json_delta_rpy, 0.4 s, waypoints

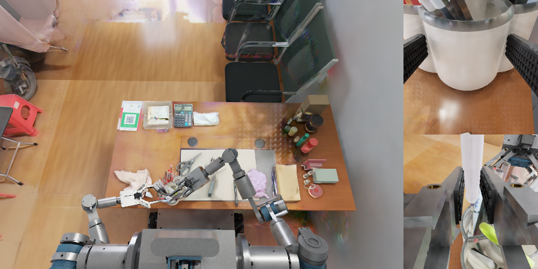R 254 110 170, -44 75 -49, 86 51 2, 15. L 298 182 51, 25 -91 -34, -96 -27 0, 74. Camera 55 -37 1365, 41 0 -91, 1 -100 0

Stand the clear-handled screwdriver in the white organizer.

{"right": {"position": {"x": 0.2, "y": -1.9, "z": -12.9}, "rotation": {"roll": -0.3, "pitch": 0.1, "yaw": -0.2}, "grip": 0.00}, "left": {"position": {"x": 0.0, "y": -0.1, "z": 0.0}, "rotation": {"roll": 0.0, "pitch": 0.0, "yaw": -0.1}, "grip": 0.59}}
